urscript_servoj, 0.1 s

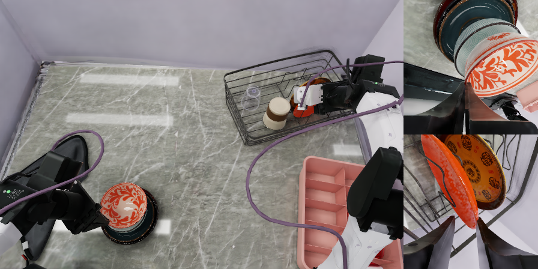R joints -13 120 101 -38 -21 -110, 541 -404 145, 59 23 -77, 76 15 63, 30. L joints -20 59 46 -61 7 -66, 161 191 126, 22 -21 -95, 67 -67 30, 4. Camera 4 -38 827, 49 0 -87, 3 -100 2
servoj([-0.2333, 2.0912, 1.7581, -0.6656, -0.3646, -1.9266]) # right
rq_move(167) # right
servoj([-0.3409, 1.0381, 0.7942, -1.0651, 0.1220, -1.1469]) # left
rq_move(244) # left

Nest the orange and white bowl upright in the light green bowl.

servoj([-0.2377, 2.0167, 1.8682, -0.8757, -0.3220, -1.7141]) # right
rq_move(168) # right
servoj([-0.3247, 1.0449, 0.7274, -1.0160, 0.1310, -1.1413]) # left
rq_move(255) # left
